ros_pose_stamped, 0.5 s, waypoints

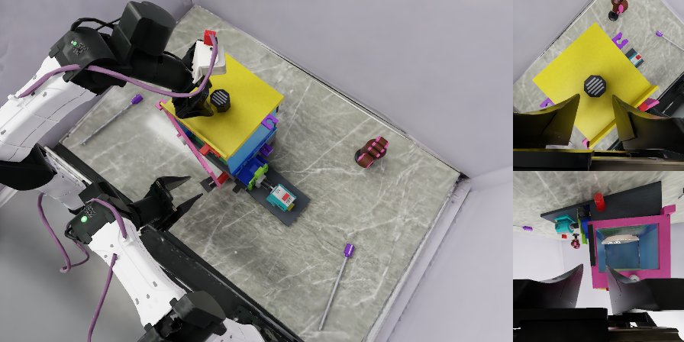R 207 58 205, 66 -19 -73, 33 94 6, 49. L 395 118 322, 49 -56 -67, -75 -66 1, 68. Camera 201 -149 883, 20 15 -97, 58 -81 0
right_pose: {position: {x: 0.2070, y: 0.0577, z: 0.2048}, orientation: {x: 0.167, y: 0.914, z: -0.037, w: 0.367}}
right_gripper: {position: 0.0490}
left_pose: {position: {x: 0.3948, y: 0.1175, z: 0.3222}, orientation: {x: 0.835, y: -0.373, z: 0.367, w: 0.171}}
left_gripper: {position: 0.0677}

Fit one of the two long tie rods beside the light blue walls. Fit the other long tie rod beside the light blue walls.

right_pose: {position: {x: 0.2105, y: 0.0496, z: 0.2846}, orientation: {x: 0.221, y: 0.883, z: 0.080, w: 0.406}}
right_gripper: {position: 0.0496}
left_pose: {position: {x: 0.3826, y: 0.1694, z: 0.3527}, orientation: {x: 0.847, y: -0.350, z: 0.375, w: 0.138}}
left_gripper: {position: 0.0682}
